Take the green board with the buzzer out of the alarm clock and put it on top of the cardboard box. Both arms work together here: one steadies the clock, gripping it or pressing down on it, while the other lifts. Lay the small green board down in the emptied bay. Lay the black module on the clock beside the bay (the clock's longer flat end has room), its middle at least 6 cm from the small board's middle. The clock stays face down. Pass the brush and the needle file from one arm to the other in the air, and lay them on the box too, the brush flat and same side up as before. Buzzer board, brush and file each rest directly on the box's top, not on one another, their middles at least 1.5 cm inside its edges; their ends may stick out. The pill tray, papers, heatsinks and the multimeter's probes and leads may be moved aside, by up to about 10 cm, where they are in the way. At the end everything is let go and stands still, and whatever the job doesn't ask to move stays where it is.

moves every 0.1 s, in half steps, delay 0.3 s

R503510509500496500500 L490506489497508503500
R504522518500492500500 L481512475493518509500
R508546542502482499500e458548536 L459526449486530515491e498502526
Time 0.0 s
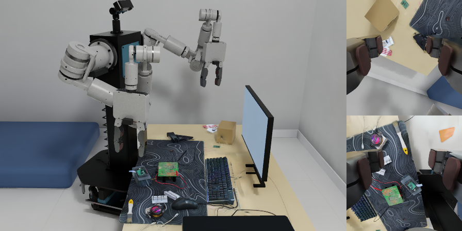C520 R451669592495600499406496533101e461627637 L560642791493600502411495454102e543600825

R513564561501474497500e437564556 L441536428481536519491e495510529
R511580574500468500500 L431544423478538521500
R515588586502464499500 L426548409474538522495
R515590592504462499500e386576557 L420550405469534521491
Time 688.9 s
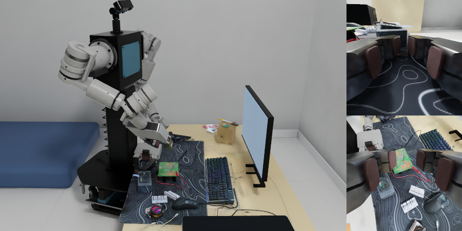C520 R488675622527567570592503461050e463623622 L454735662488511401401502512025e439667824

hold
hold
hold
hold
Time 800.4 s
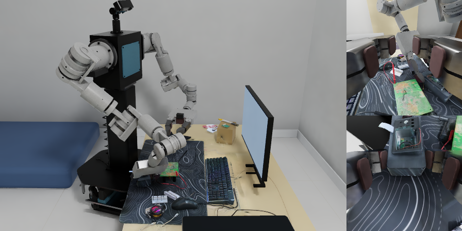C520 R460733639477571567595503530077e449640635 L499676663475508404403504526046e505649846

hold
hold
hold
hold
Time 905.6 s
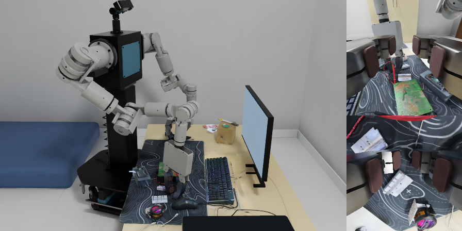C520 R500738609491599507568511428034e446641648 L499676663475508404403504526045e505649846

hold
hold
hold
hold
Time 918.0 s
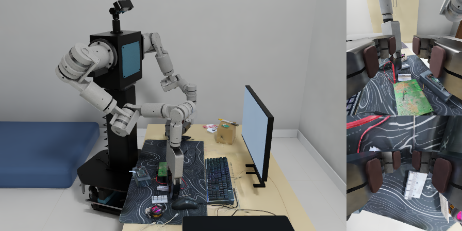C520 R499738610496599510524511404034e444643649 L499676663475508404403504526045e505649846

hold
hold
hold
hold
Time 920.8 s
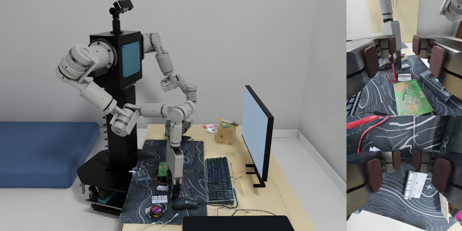C520 R499738610496599510524511404034e444643649 L499676663475508404403504526045e505649846

hold
hold
hold
hold
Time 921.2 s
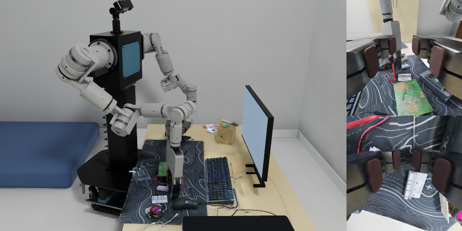C520 R499738610496599510524511404034e444643649 L499676663475508404403504526046e505649846

hold
hold
R500498500
R500494500
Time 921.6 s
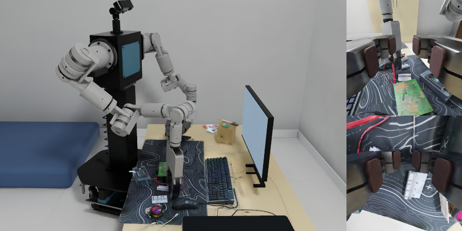C520 R499738610496599510524511404034e444643649 L499676663475508404403504526045e505649846

R500492500500494500500
R500492500500488500500
R501496497500478500500
R501498497500470500500
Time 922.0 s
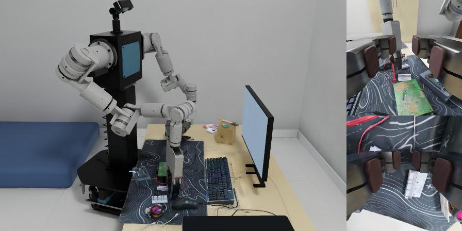C520 R499737610495599510525511404034e444643649 L499676663475508404403504526045e505649846

R501498496500468500500
R499500498500468500500
R499500498498468501500
R499498498498468501500
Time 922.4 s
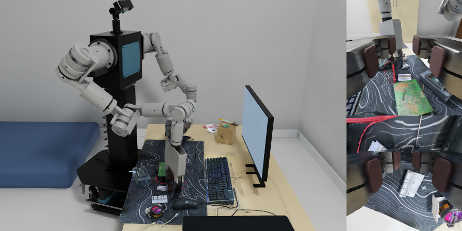C520 R499736610494599510542511410034e444643648 L499676663475508404403504526046e505649846

R499498498500468500500
R501500496500468500500
R499500496500470500500
R499500498500474500500e503496508
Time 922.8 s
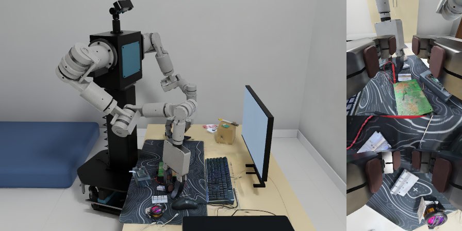C520 R499736610491599507562511422034e444643647 L499676663475508404403504526045e505649846

R498500501500476500500e503494509
R499500504500476500500
R500500500500474500500
R499500498500474500500
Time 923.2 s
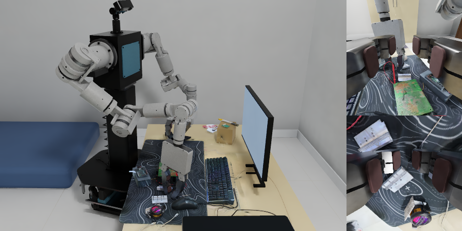C520 R498736609490599505577511438034e444643646 L499676663475508404403504526046e505649846

R497500499500474500500
R497502499500474500500
R498504501500486500500
R499506498e503496508
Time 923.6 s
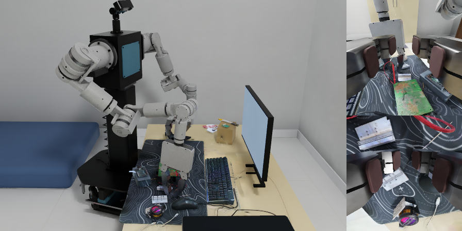C520 R499736609489599503588511454034e444644647 L499676663475508404403504526045e505649846

R500506500e503494509
R501504504
hold
R500502500
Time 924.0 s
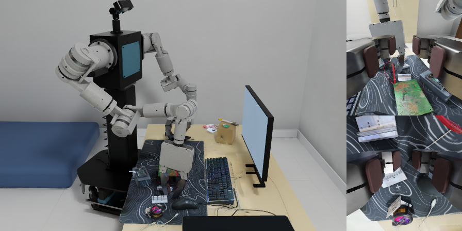C520 R498737609489599502592511461034e443644647 L499676663475508404403504526046e505649846

hold
hold
hold
hold
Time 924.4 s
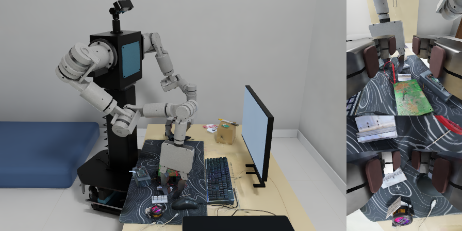C520 R498737609489599502592511461034e444644647 L499676663475508404403504526045e505649846

hold
hold
hold
hold
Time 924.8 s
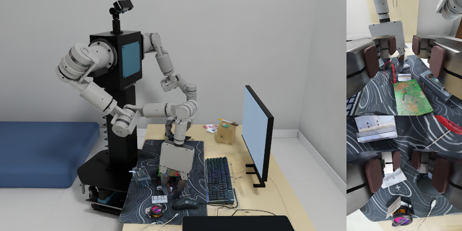C520 R498737609489599502592511461033e444644647 L499676663475508404403504526046e505649846

hold
hold
hold
hold
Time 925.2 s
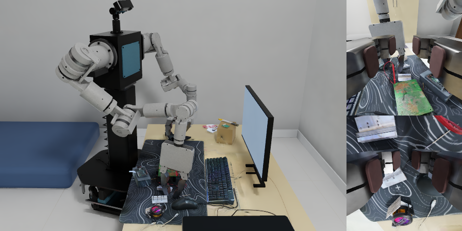C520 R498737609489599502592511461033e444644647 L499676663475508404403504526045e505649846

hold
hold
hold
hold
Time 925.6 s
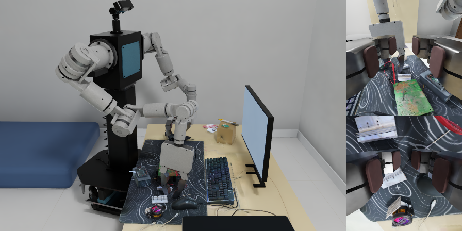C520 R498737609489599502592511461033e444644647 L499676663475508404403504526045e505649846

hold
hold
hold
hold
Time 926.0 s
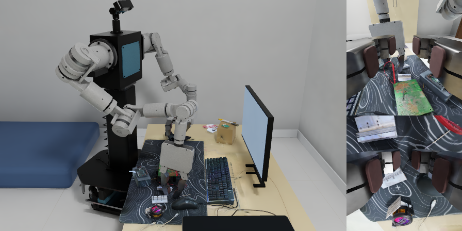C520 R498737609489599502592511461033e444644647 L499676663475508404403504526045e505649846

hold
hold
hold
hold
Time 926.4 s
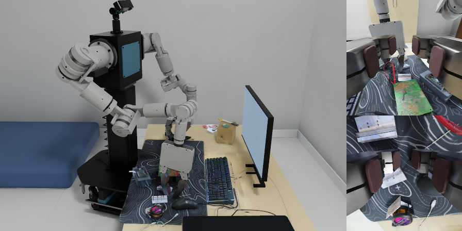C520 R498737609489599502592511461033e444644647 L499676663475508404403504526045e505649846

hold
hold
hold
hold
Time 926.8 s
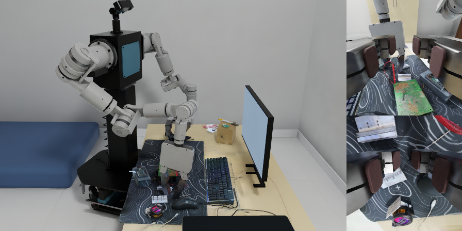C520 R498737609489599502592511461033e444644647 L499676663475508404403504526046e505649846

hold
hold
hold
hold
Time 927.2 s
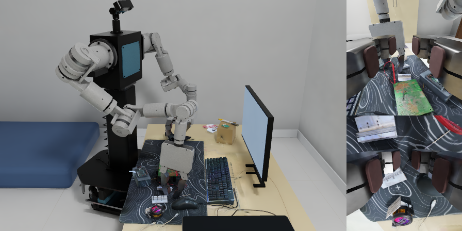C520 R498737609489599502592511461033e444644647 L499676663475508404403504526045e505649846

hold
hold
hold
hold
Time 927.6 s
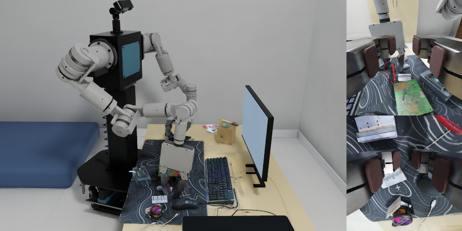C520 R498737609489599502592511461033e444644647 L499676663475508404403504526046e505649846

hold
hold
hold
hold
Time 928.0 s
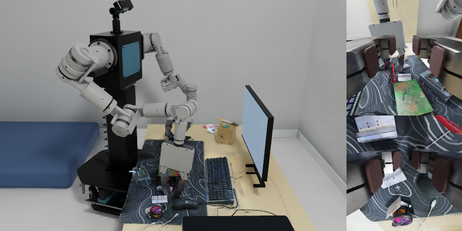C520 R498737609489599502592511461033e444644647 L499676663475508404403504526045e505649846

hold
hold
hold
hold
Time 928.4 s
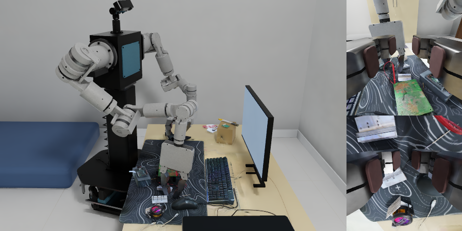C520 R498737609489599502592511461033e444644647 L499676663475508404403504526046e505649846

hold
hold
hold
hold
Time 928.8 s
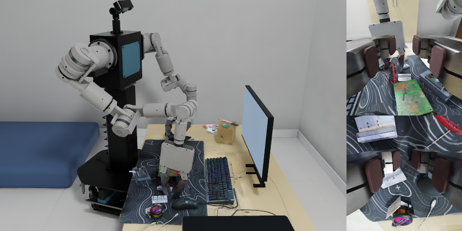C520 R498737609489599502592511461033e444644647 L499676663475508404403504526045e505649846

hold
hold
hold
hold
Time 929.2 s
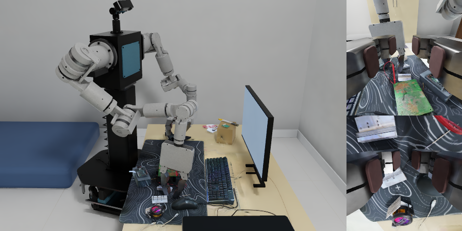C520 R498737609489599502592511461033e444644647 L499676663475508404403504526045e505649846

hold
hold
hold
hold
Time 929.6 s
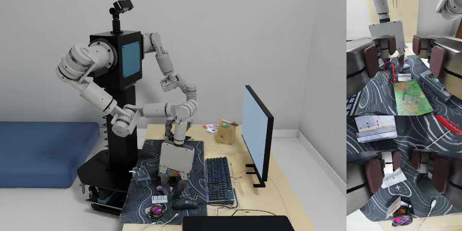C520 R498737609489599502592511461033e444644647 L499676663475508404403504526045e505649846

hold
hold
hold
R497500503
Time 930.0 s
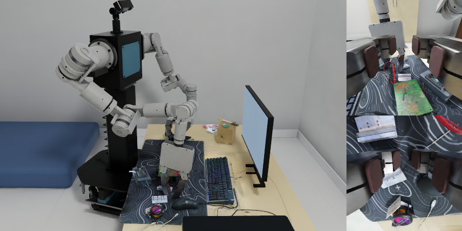C520 R498737609489599502592511461033e444644647 L499676663475508404403504526045e505649846

R495500504
R495500504
R497500503
R495500504
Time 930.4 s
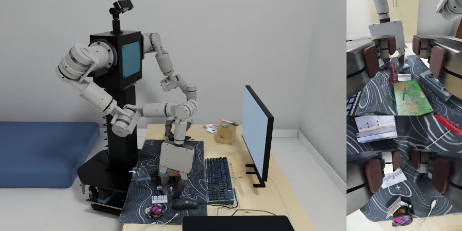C520 R498737609489599502592511461034e443644648 L499676663475508404403504526046e505649846

R493500505
R492502507
R492502507500498500500
R491500505
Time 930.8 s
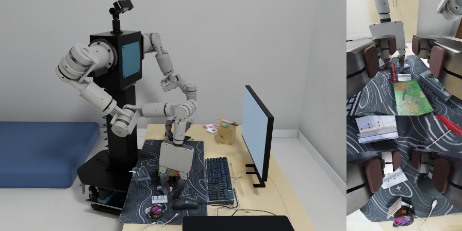C520 R498737609489599502591510461034e443644648 L499676663475508404403504526045e505649846

R491500505500498500500
R491500505
R493500505500498500500
R492502503
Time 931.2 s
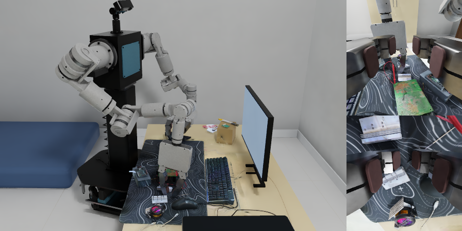C520 R496737610490599502592510462034e441645650 L499676663475508404403504526046e505649846

R491502503501498502500
R489500504
R491500503500498500500
R492500503
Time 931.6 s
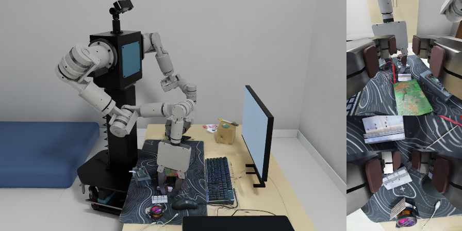C520 R495737611490599501592510463034e440645651 L499676663475508404403504526045e505649846

R491500503
R491500503500498500500
R491502503
R491502503
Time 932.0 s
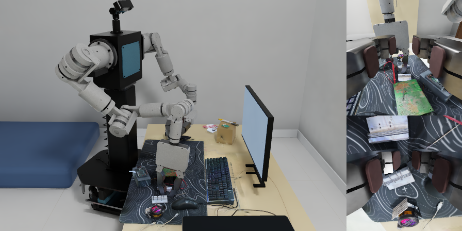C520 R493737611489599501593510464034e439646652 L499676663475508404403504526046e505649846

R491500503500498500500e490508495
R491500503e492510494
R490502501500498500500
R494502502
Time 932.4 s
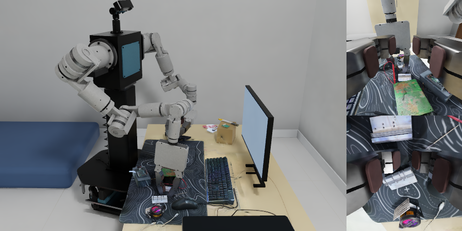C520 R491737612490599502593510465034e437647652 L499676663475508404403504526045e505649846

hold
hold
hold
hold
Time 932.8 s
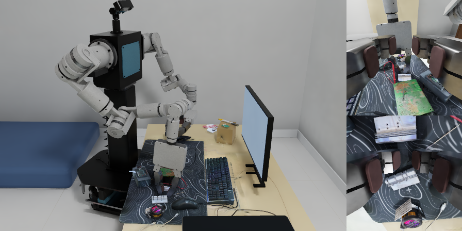C520 R490737613490599501593510466034e436648652 L499676663475508404403504526045e505649846

hold
hold
hold
hold
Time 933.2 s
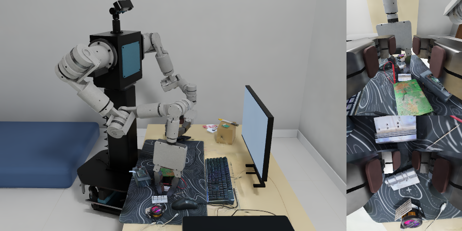C520 R490737613490599501593510466034e436648652 L499676663475508404403504526045e505649846

hold
hold
hold
hold
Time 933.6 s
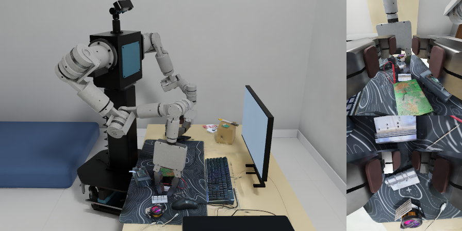C520 R490737613490599501593510466034e436648652 L499676663475508404403504526045e505649846

hold
hold
hold
hold
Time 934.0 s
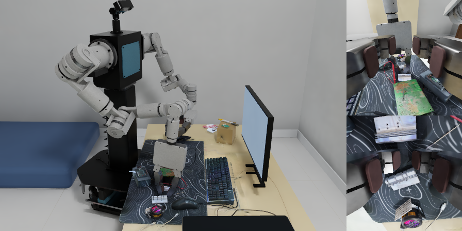C520 R490737613490599501593510466034e436648652 L499676663475508404403504526046e505649846

hold
hold
hold
hold
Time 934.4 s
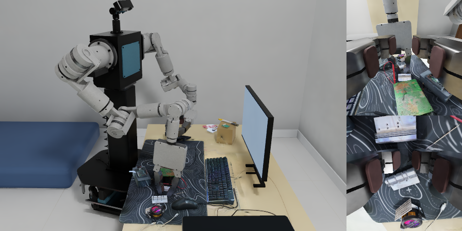C520 R490737613490599501593510466034e436648652 L499676663475508404403504526045e505649846

hold
hold
hold
hold
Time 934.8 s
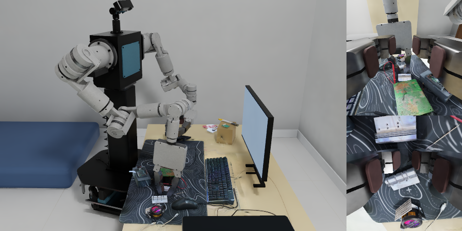C520 R490737613490599501593510466034e436648652 L499676663475508404403504526046e505649846

hold
hold
hold
hold
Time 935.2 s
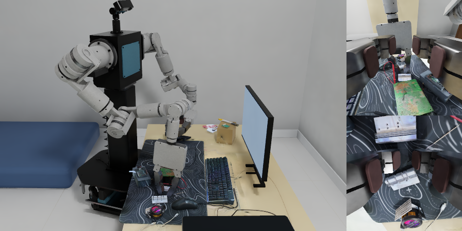C520 R490737613490599501593510466034e436648652 L499676663475508404403504526045e505649846

hold
hold
hold
hold
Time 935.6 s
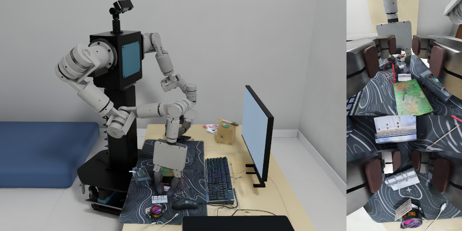C520 R490737613490599501593510466034e436648652 L499676663475508404403504526046e505649846

hold
hold
hold
hold
